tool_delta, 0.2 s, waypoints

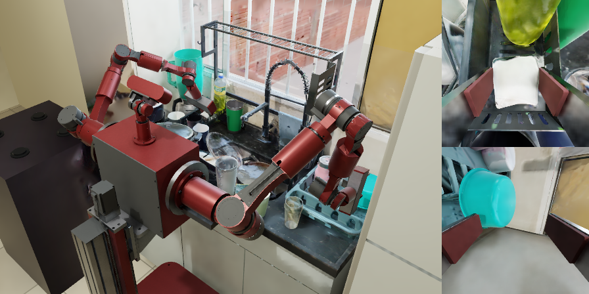R 523 932 1116, 56 38 74, 21 -93 32, 80. L -72 997 1766, 27 85 46, 76 11 -64, 53. Camera 1125, 0 56 83, 100 0 0

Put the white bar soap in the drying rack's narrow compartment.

R500500500500500500498 L513501475500500501484
